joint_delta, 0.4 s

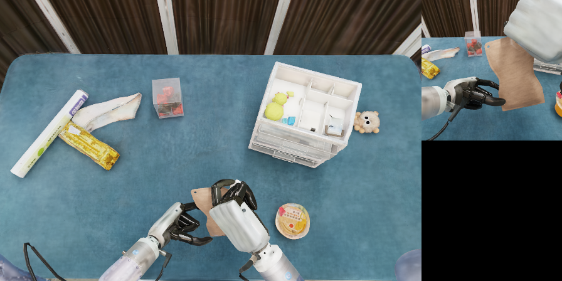R joints 48 -98 -9 -104 -84 95 -106, 374 -71 252, 75 3 -66, 32 86 40, 15, tips -20 101 110, -38 116 135, -37 82 86, -50 86 73, -62 84 60. L joints -57 -98 0 -110 28 64 -33, 295 -14 122, -2 -100 -4, 88 0 -47, 60, tips 6 88 127, 22 138 143, 25 85 86, 40 87 72, 54 84 62. Camera 232 -14 857, 36 0 -93, 4 -100 1

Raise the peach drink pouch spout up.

R500500500500500500500485t500500500i500500500 L482475486512474512513497t500500500i500500500
